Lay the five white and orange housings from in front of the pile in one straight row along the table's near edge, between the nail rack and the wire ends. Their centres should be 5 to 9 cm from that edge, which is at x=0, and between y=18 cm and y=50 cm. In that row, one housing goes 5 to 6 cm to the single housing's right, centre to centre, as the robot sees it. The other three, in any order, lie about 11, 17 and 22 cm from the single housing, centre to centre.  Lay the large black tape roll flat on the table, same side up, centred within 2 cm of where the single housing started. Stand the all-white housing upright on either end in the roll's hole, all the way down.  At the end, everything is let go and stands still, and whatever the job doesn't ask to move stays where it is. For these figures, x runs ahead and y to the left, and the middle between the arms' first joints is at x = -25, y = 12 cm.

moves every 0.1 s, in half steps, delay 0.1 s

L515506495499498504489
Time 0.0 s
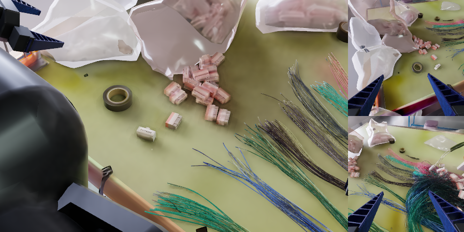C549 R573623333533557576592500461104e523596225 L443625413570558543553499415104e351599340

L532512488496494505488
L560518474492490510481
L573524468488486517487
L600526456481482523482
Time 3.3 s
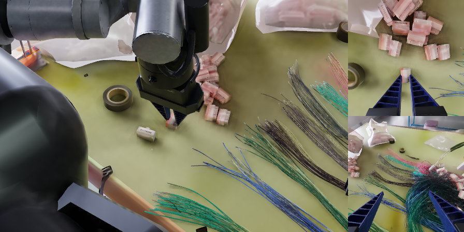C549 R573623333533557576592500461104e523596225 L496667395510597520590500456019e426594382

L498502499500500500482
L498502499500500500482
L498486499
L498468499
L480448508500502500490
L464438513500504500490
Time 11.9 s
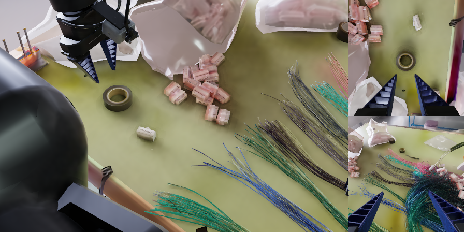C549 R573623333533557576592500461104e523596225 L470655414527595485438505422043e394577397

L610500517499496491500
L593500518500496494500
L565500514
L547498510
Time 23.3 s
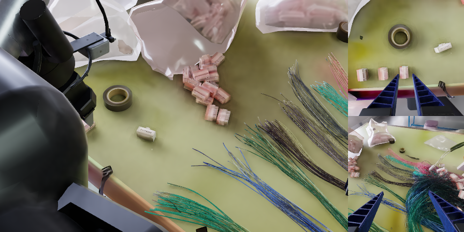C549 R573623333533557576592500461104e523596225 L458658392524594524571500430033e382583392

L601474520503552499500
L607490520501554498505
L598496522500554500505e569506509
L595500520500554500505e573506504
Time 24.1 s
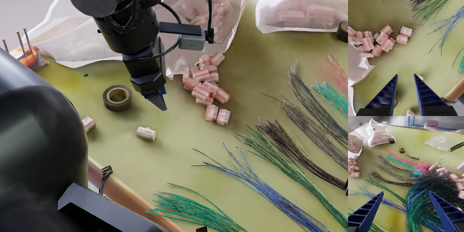C549 R573623333533557576592500461104e523596225 L498656398534594499495500400039e411581395

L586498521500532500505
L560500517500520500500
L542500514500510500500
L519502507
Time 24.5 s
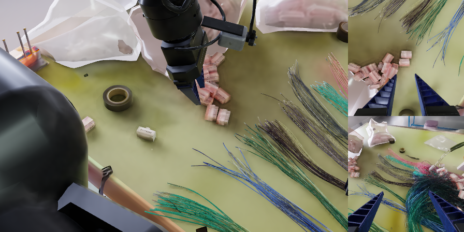C549 R573623333533557576592500461104e523596225 L511656401533594493477500403044e426579392

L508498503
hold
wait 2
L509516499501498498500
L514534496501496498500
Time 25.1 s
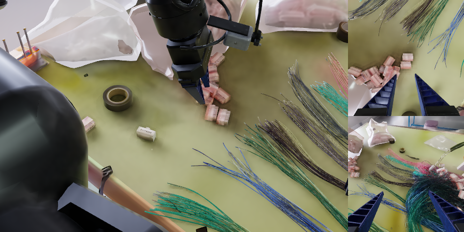C549 R573623333533557576592500461104e523596225 L513656402534594493478501403044e429580390

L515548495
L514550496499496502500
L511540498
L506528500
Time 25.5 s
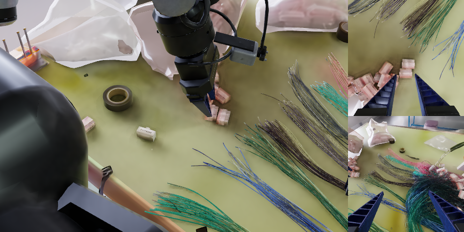C549 R573623333533557576592500461104e523596225 L515665400534594493480500402044e433582387

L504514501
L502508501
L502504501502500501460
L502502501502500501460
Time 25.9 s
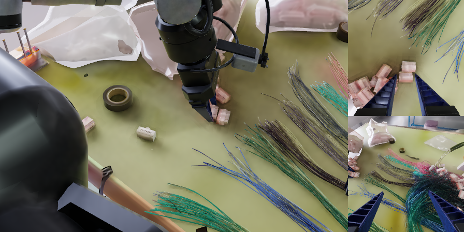C549 R573623333533557576592500461104e523596225 L516667400533594494480500402030e435583385

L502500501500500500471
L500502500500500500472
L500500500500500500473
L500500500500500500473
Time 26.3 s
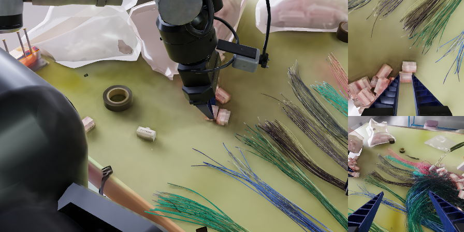C549 R573623333533557576592500461104e523596225 L516667400533594494480501402029e434583386

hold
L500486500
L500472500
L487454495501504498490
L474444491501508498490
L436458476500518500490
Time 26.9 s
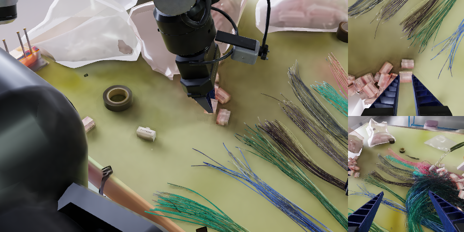C549 R573623333533557576592500461104e523596225 L513659400533594493478501402029e428581390

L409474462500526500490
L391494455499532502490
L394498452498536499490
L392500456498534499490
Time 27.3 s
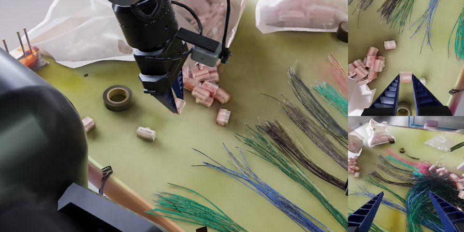C549 R573623333533557576592500461104e523596225 L493656392531594486457501410029e410580395

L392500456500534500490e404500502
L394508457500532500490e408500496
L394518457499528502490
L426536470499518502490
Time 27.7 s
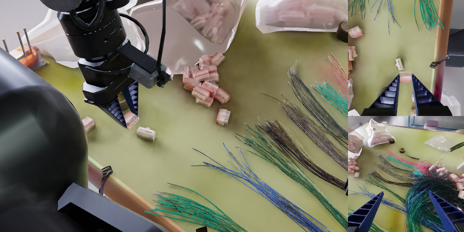C549 R573623333533557576592500461104e523596225 L472658384527594480438501422029e393580396

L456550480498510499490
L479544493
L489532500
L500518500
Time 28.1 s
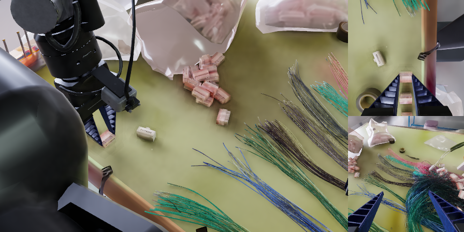C549 R573623333533557576592500461104e523596225 L466666382527594478435501424029e386581394

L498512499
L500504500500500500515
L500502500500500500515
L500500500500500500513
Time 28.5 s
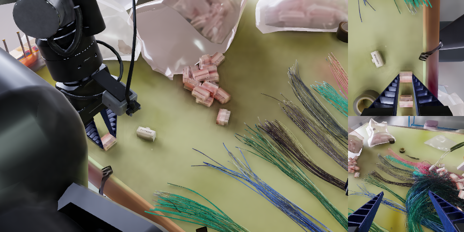C549 R573623333533557576592500461104e523596225 L466667381526594478435501424041e387582394

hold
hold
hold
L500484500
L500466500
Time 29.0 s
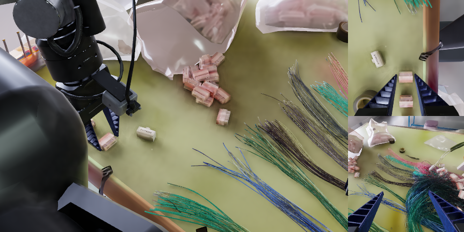C549 R573623333533557576592500461104e523596225 L466666381526594478435500424042e387581394

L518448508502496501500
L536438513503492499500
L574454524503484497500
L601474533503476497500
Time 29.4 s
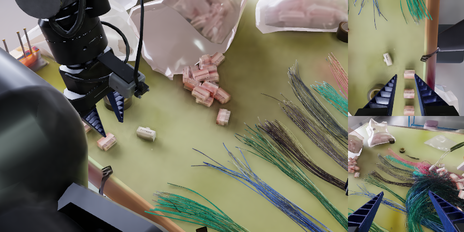C549 R573623333533557576592500461104e523596225 L473657384528594481440501420042e393579396

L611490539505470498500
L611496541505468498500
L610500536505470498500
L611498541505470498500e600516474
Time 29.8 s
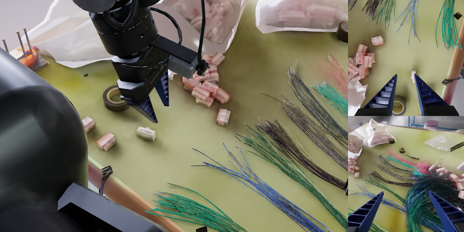C549 R573623333533557576592500461104e523596225 L497655391533594491459505409042e411582394

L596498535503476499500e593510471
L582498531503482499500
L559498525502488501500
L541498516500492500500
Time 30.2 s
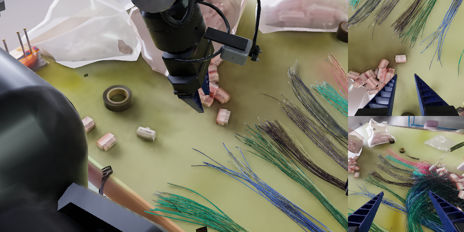C549 R573623333533557576592500461104e523596225 L514655397535594497472507404042e426583390

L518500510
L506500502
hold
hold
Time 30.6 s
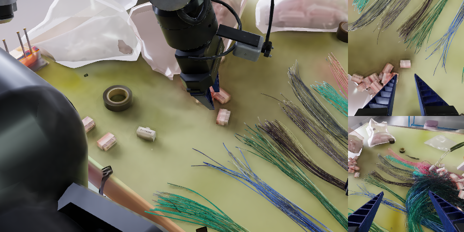C549 R573623333533557576592500461104e523596225 L516656398535594497473507404042e431583388

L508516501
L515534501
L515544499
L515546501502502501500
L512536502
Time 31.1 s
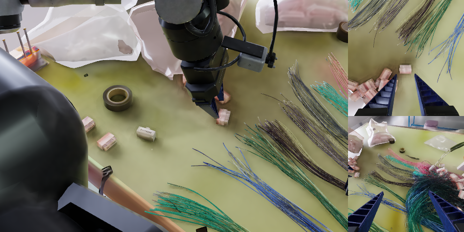C549 R573623333533557576592500461104e523596225 L519664397535594497472508404042e434585385

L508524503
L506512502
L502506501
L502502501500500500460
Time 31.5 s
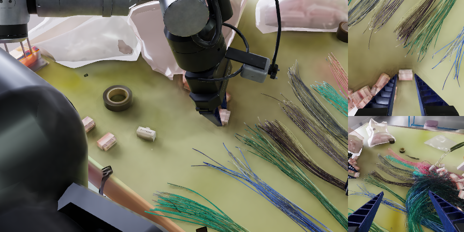C549 R573623333533557576592500461104e523596225 L520667398535594497472508404042e437585383

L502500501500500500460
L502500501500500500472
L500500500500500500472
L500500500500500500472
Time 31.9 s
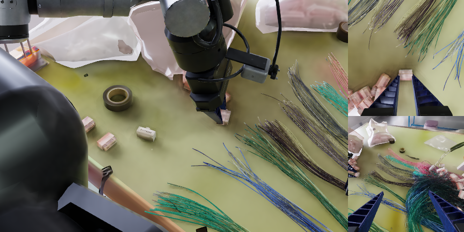C549 R573623333533557576592500461104e523596225 L520667398535594498472508404029e437585383

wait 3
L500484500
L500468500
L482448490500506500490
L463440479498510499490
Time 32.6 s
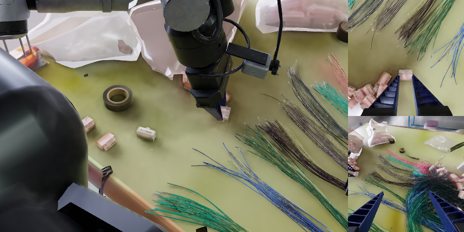C549 R573623333533557576592500461104e523596225 L519661397534594497471507404029e432585385

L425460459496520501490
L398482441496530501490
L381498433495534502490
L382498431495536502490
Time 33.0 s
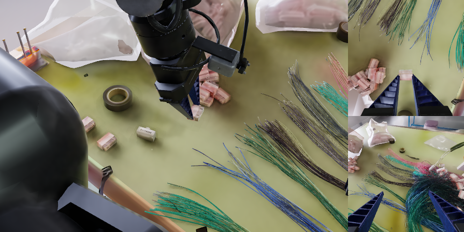C549 R573623333533557576592500461104e523596225 L500656387532594488455504411029e415585392

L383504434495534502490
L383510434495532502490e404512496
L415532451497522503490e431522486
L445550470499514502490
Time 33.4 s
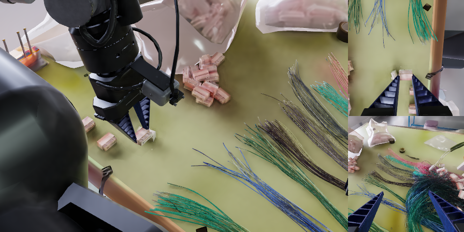C549 R573623333533557576592500461104e523596225 L478659375527594479437501423029e399587393

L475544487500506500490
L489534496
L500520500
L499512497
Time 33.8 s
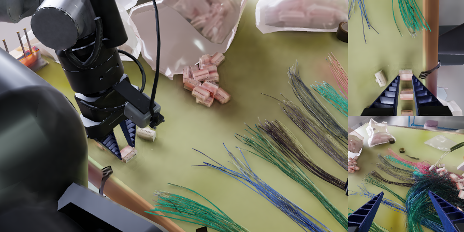C549 R573623333533557576592500461104e523596225 L475666374526594478435501424029e395589391

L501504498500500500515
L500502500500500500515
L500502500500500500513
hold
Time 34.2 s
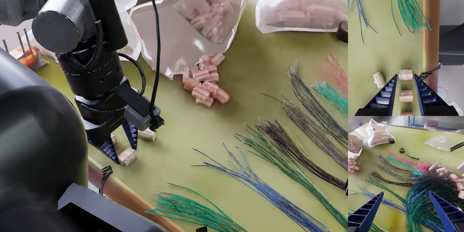C549 R573623333533557576592500461104e523596225 L475667374526594478435501424043e395590391

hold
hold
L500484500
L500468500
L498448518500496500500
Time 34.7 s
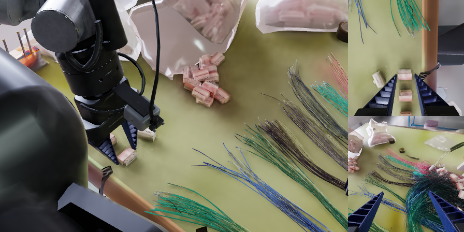C549 R573623333533557576592500461104e523596225 L475664373526594478435500424043e394588392

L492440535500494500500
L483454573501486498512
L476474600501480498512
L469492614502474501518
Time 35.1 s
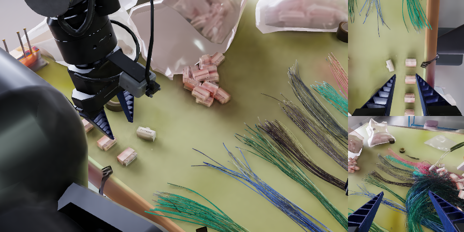C549 R573623333533557576592500461104e523596225 L472656386528594480442500419054e390583394

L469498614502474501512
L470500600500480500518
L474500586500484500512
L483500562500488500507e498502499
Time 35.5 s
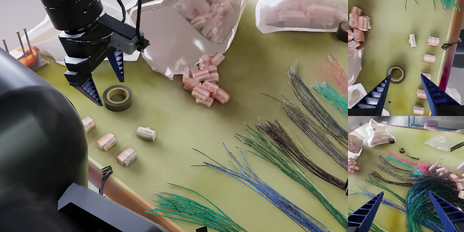C549 R573623333533557576592500461104e523596225 L466656406530594484453500412076e386579395

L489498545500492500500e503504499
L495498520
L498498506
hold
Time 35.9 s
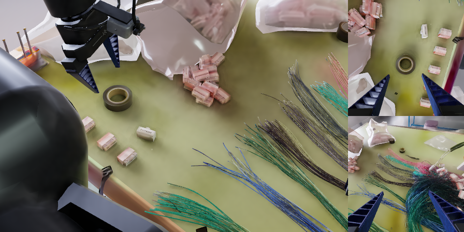C549 R573623333533557576592500461104e523596225 L465656411531594486457500410077e386580395

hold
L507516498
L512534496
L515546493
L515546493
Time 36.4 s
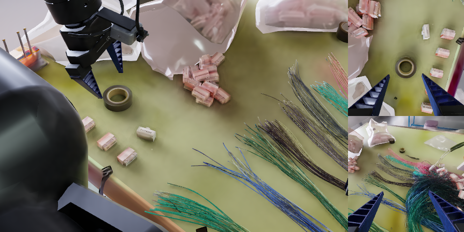C549 R573623333533557576592500461104e523596225 L467661411531594485456501410077e388582394

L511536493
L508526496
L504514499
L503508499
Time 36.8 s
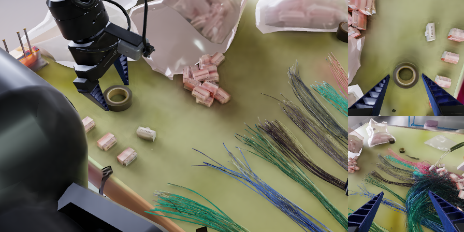C549 R573623333533557576592500461104e523596225 L469667409531594485457500410077e391585393

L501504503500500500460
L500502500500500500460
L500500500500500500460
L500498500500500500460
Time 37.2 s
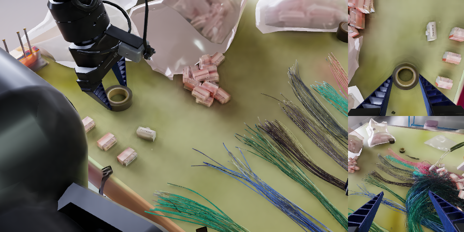C549 R573623333533557576592500461104e523596225 L469667409531594485457500410059e391586393

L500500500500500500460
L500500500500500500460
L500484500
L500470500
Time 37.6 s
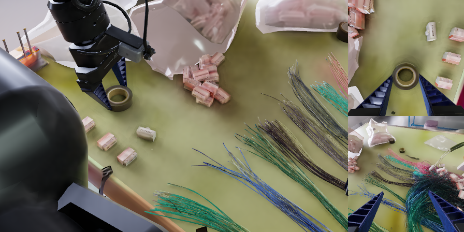C549 R573623333533557576592500461104e523596225 L468667409531594485457500410059e391585393

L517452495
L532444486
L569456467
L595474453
